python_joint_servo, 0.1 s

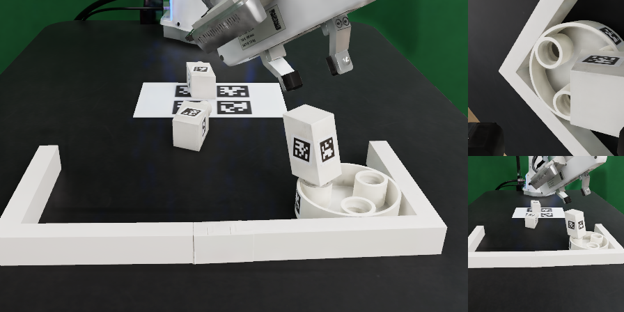R joints -19 24 28 -129 68 173 -145, 575 53 139, 40 33 -86, -69 -51 -52, 47. Camera 1060 -76 312, -88 10 -47, 11 99 2
arm.servo_j([-0.330, 0.425, 0.489, -2.248, 1.183, 3.025, -2.523])
arm.gripper.move(0.047)

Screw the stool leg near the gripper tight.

arm.servo_j([-0.122, 0.402, 0.253, -2.264, 0.677, 2.954, -2.442])
arm.gripper.move(0.048)
